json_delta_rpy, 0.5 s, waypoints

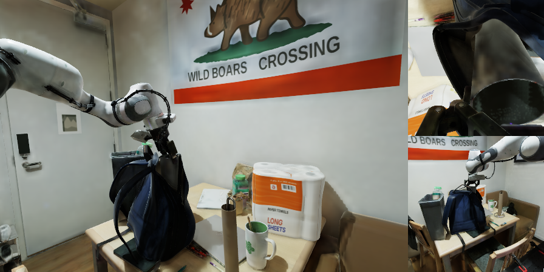R 763 60 371, 34 -7 -94, 21 98 0, 81. Camera 223 -619 574, 74 66 -11, 66 -75 -1

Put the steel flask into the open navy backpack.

{"arm": {"position": {"x": 2.1, "y": 3.1, "z": -1.3}, "rotation": {"roll": 0.1, "pitch": 0.1, "yaw": 0.1}, "grip": 0.47}}
